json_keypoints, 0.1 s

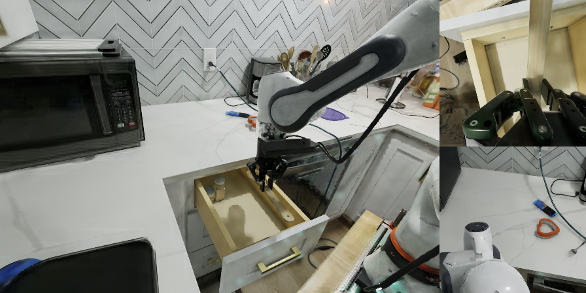R 372 146 7, -21 9 -97, 46 89 -2, 23. Camera 87 610 477, 63 -56 -54, -63 -78 6
{"arm": {"points": [398.0, 135.1, 123.6, 362.4, 126.7, 7.3, 382.3, 164.7, 6.4]}}

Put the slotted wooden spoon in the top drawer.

{"arm": {"points": [423.9, 125.2, 76.2, 388.7, 131.4, -38.8, 397.6, 149.3, -38.8]}}
